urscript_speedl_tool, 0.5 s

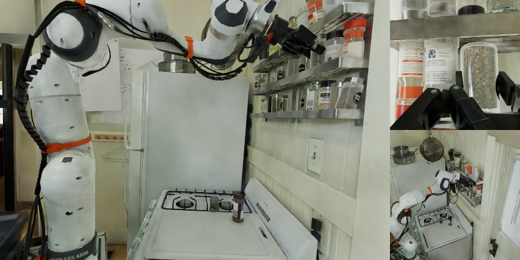R 353 -206 592, 88 47 -11, 13 0 99, 43. Camera 473, 0 8 100, 100 -5 0

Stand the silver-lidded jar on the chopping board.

speedl(in_tool([0.001, -0.001, -0.003, 0.01, 0.00, 0.00]), a=5)
rq_move(167)
